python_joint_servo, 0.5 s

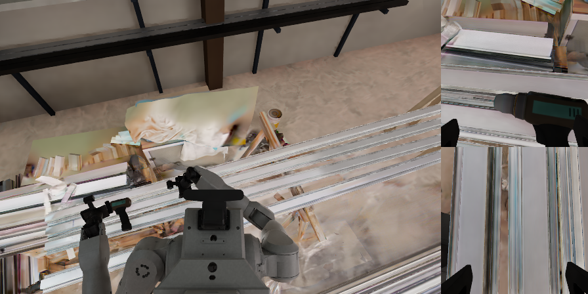R joints -29 -9 56 98 35 -45 83, 406 211 1029, -14 49 -86, 96 28 1, 74. L joints -49 24 48 -129 53 47 -12, 298 612 1108, 69 34 -63, 41 -91 -5, 89. Camera -93 -10 2291, 54 -2 -84, -2 -100 1
right.servo_j([-0.503, -0.151, 0.977, 1.714, 0.604, -0.784, 1.446])
right.gripper.move(0.074)
left.servo_j([-0.862, 0.414, 0.844, -2.247, 0.918, 0.815, -0.201])
left.gripper.move(0.089)

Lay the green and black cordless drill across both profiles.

right.gripper.move(0.075)
left.servo_j([-0.908, 0.402, 0.761, -2.363, 1.106, 0.834, -0.450])
left.gripper.move(0.090)
